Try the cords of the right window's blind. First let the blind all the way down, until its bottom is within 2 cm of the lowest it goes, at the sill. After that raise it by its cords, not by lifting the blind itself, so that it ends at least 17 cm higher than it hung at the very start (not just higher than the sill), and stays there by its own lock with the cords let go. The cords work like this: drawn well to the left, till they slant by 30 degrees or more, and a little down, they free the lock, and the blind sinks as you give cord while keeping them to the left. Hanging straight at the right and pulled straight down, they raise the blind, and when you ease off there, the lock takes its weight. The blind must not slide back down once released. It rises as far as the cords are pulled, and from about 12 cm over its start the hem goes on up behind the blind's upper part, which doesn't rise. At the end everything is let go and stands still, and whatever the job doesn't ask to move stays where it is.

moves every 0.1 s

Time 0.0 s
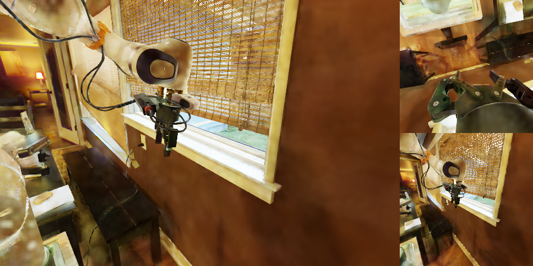C519 R464572402480598505454486588089e397474317

R512493503503499494500
R524486507506498488500
R534479509508497483500
R538473508509496480500
R539468506510496479500
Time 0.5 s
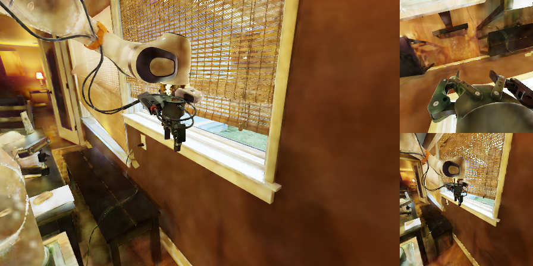C519 R473569406492599511452486587089e396474317

R539466505510496478500
R538467503510496478500
R537469503510496478500
R536471502509495478500
R536472502509495478500
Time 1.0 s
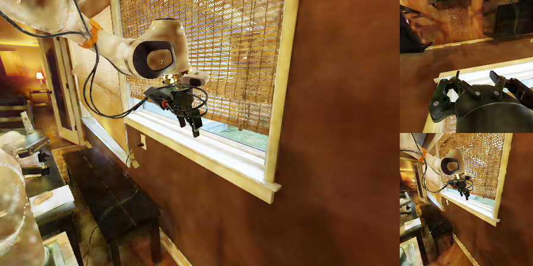C519 R490558411519595526445488583089e393475314

R536473503509496478500
R536473504509496478500
R535474505509496478500
R534476505508496479500
R524483502505497485500
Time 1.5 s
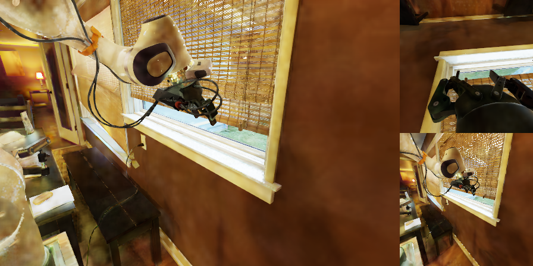C519 R504549416541583539439493579089e393475314

R522487503504497487500
R522488504504497488500
R523490506504498488500
R522493505503498489500
R516496503501498492500
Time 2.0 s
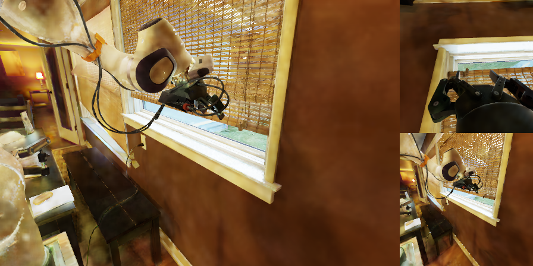C519 R511545418550574544437496578089e394475315

R514496502501498493500
R512495502501498494500
R513494502501499494500
R513495502501499494500
R513495503501499493500
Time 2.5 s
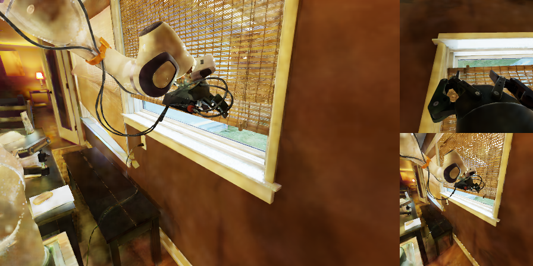C519 R514543420554570547437497577089e396474317

R513495503501498493500
R511497502500499495500
R508498500500499496500
R506498499499499497500
R505497499499499497500
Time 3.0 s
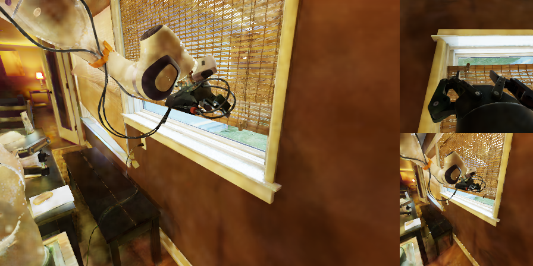C519 R516543421556568548436498577089e398474318

R504497499
R504497499
R504497499
R503498499
R502499500
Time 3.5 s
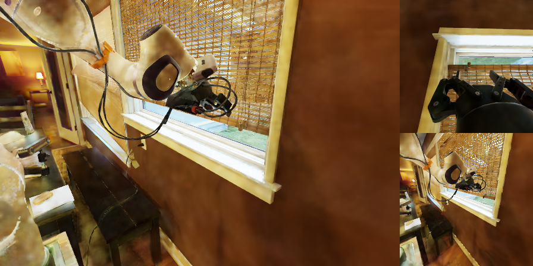C519 R517542420557567548436500576089e398474318

hold
hold
hold
R512502508500500500472
R524504516500500500472
R536506522500500500469
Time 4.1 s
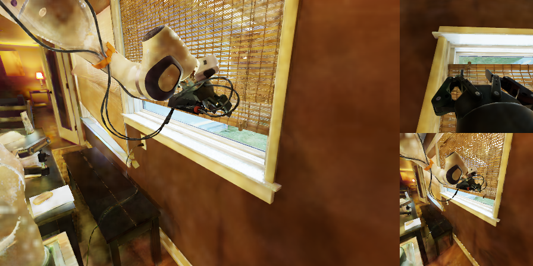C519 R520543421557567548435501576065e400474320

R543508527500500501486
R544508530501500501489
R539507531501499501494
R529504529502499501494
R522501526
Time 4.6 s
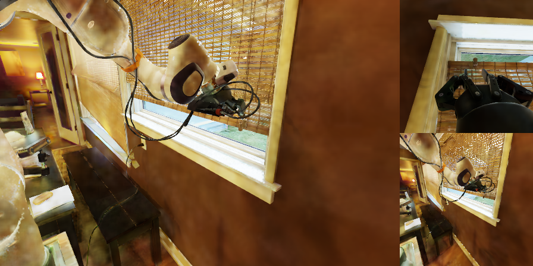C519 R534546429558567547435503576049e413475330

R516498522
R513496519
R510496517
R508497514
R506498513
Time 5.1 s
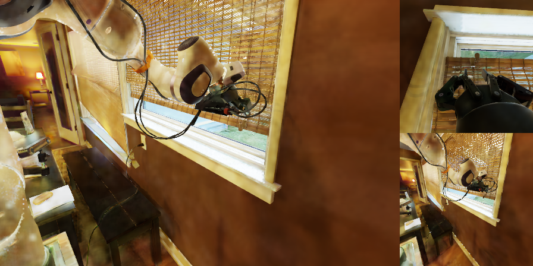C519 R540546433558566547435503576049e418477335

R505499513
R504499513501500503500
R504499513501500503500
R502498511501500503487
R499498509501500503487
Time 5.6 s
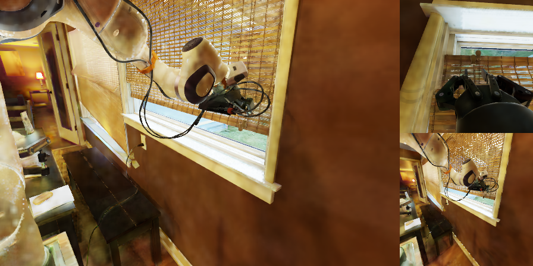C519 R543546436558566547435503576042e420478337

R497499507501500503489
R496499506501500503500
R496499505501500503500
R496498505501500503500
R496498504
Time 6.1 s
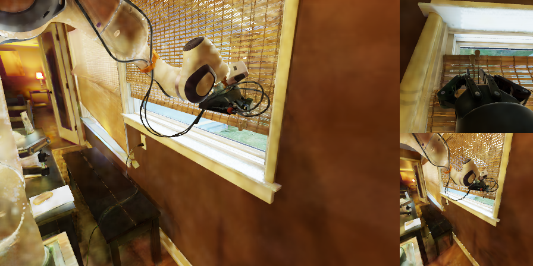C519 R542546437557567548435502576036e420478338

R497499503
hold
hold
R500500499500500500464
R500500499500500500464
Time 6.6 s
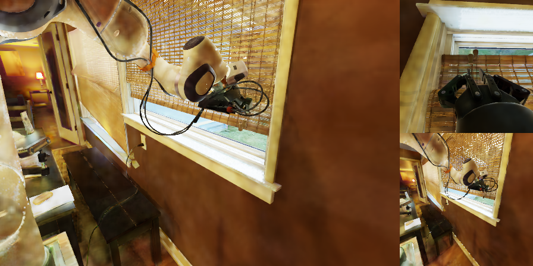C519 R542546437557567548435501576025e420478338

R500500499500500500467
R500500499500500500484
R499502499500500500484
R499502499500500500484
R499502499
R499502499
R499502499
R499502499
R499502499
R499502499
R499502499
R499502499
hold
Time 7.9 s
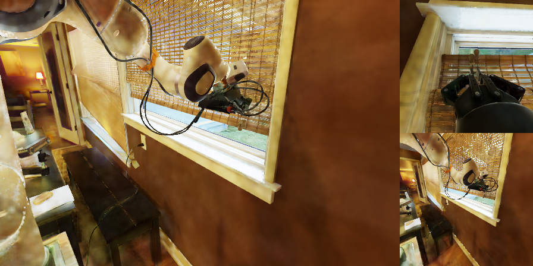C519 R542546437557567548435500576016e420478338

R486501501501500501490
R472500503503500502490
R459499508504500503490
R448498511505501505490
R445497515505501506490
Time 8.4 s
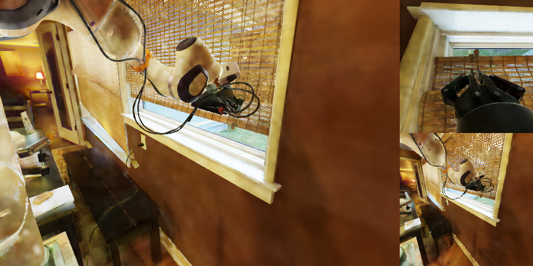C519 R534546441555566551434496575016e418477337

R446496518505501506490
R450495521504501505490
R454495523504501505490
R457494526505501505490
R459493527505501505490
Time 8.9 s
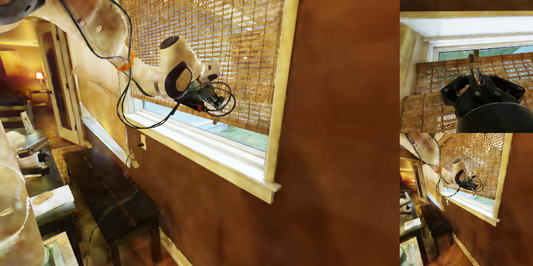C519 R517544452550566556434487574016e413476335

R460493528504502505490
R461492530504502505490
R463490531504502505490
R465489532504501505490
R466487533504501505490
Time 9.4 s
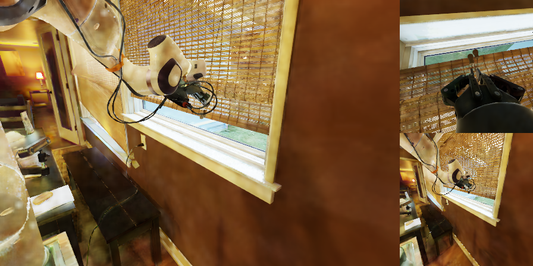C519 R504541464547564561435478573016e411476336

R467487535504501506490
R468486536504502506490
R469485538504502505490
R471485540504502505490
R473484542504502505490
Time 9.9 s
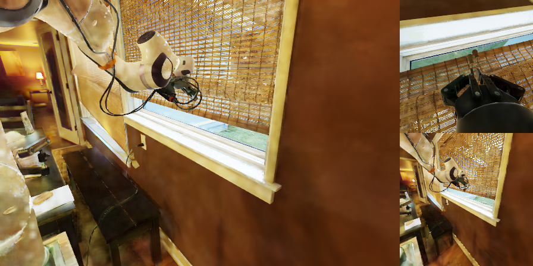C519 R490536475543563565437470571016e410476337

R474484543505502505490
R474484543505502505490
R473484543505502505490
R473484543504501505490
R472484544504501505490
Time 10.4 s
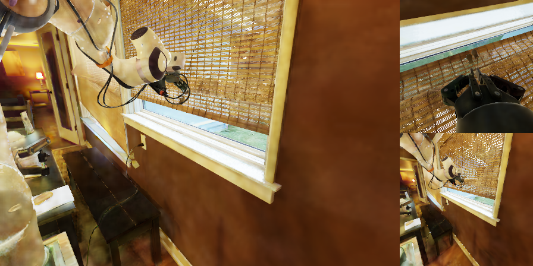C519 R479530488539561569439461569016e411477341

R472485544504501505490
R472485544504502505490
R471485544504502506490
R471484544505502506490
R471483545505502505490
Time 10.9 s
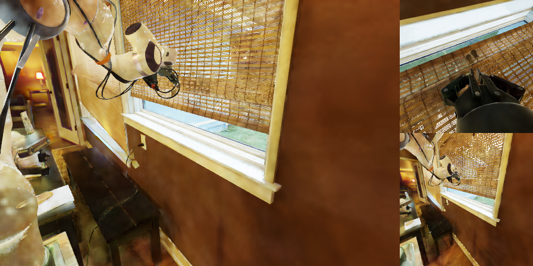C519 R468523501535559573441453566016e412478346

R471482544505502505490
R471482544504502505490
R472480544504501505490
R472478543505501505490
R478474537505502504490
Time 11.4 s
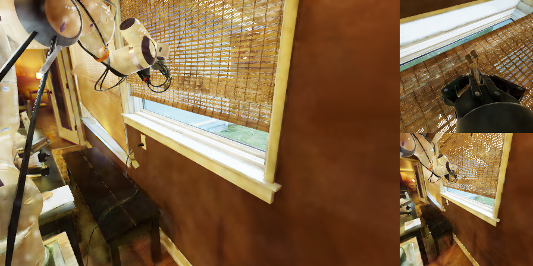C519 R458515514531556577444446563016e413481353

R484471531504502504490
R492471521503502503490
R498470514503503503490
R503470508502503503490
R504471505502503503490
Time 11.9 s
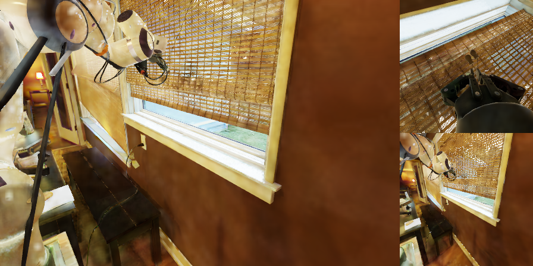C519 R455506518531555578446443562016e414482356

R504471503502502503490
R505472501
R506473498
R508474495
R509474493
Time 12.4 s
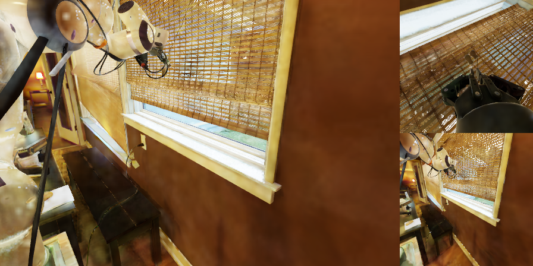C519 R457499518530554579447441561016e414482355

R509474490
R509474488
R509474486
R508475485
R508475485
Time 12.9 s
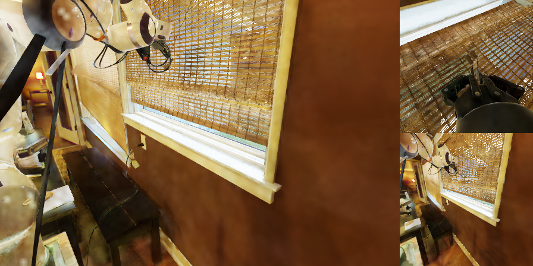C519 R460492515530554579447441561015e414481354

R508476485
R508476485
R508476485
R508475485
R508475485
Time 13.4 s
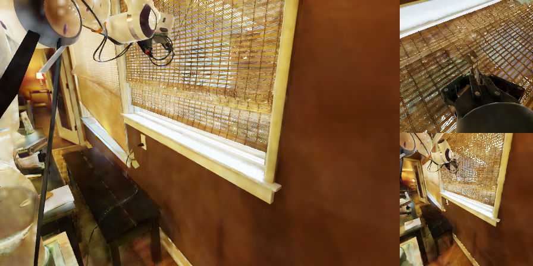C519 R464486511530554579447441561015e414480351

R508475485
R508475485
R508476485
R508476485499500499490
R508476485
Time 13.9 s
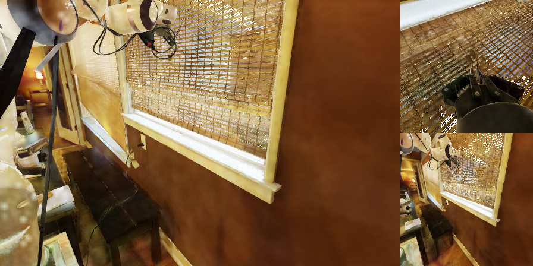C519 R467480507530554579447441561014e414480350

R508476485
R508475484
R508475484
R508475484
R508475484
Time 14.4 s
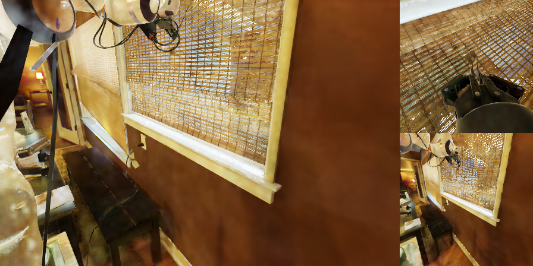C519 R471474503530554579446442561014e414479348

R508476484
R506481487
R504486490
R501490493
R500493494
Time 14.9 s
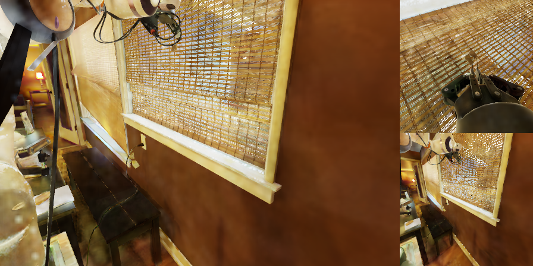C519 R472470501530554578446442561014e414479348

R500493495
R500495496
R499497498
hold
hold
